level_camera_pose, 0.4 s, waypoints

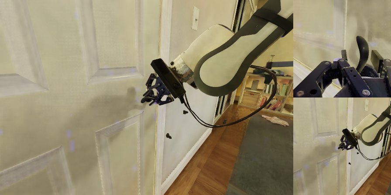R 10 171 501, -61 70 37, -53 -71 47, 45. Camera 314, 0 31 95, 100 0 0
R503543375439570537447429547045

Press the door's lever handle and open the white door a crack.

R500544378440570538448430549042
